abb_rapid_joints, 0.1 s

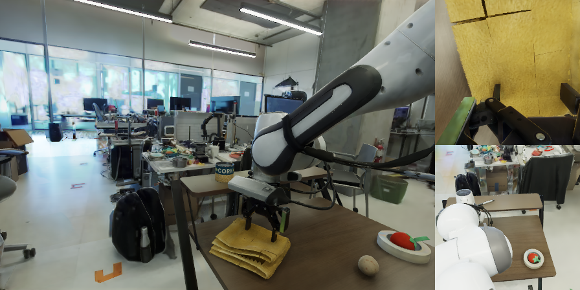R joints 19 68 -7 -66 9 135 73, 722 188 18, 0 1 -100, 89 45 1, 78. Camera 277 547 371, 89 -42 -17, -42 -91 5
MoveAbsJ [18.9,68.3,-7.1,-66.0,8.9,134.6,72.8], vmax, fine, tool0;
g_MoveTo 78.5;

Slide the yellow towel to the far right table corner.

MoveAbsJ [19.5,68.1,-7.7,-66.6,8.5,134.6,73.1], vmax, fine, tool0;
g_MoveTo 77.6;
